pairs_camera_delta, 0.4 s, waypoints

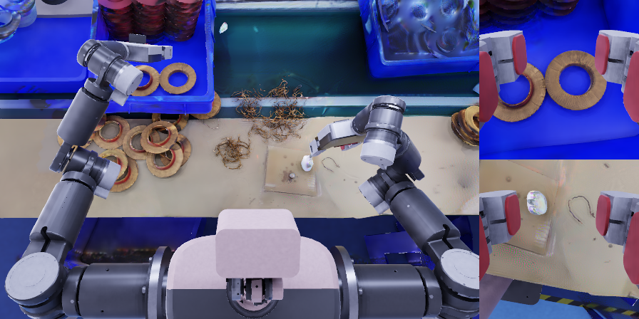R 270 -35 1108, -4 16 99, 99 -16 6, 78. L -266 -346 1151, 11 -30 95, 99 16 -6, 73. Camera 1194, 0 -36 -93

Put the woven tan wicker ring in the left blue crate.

done
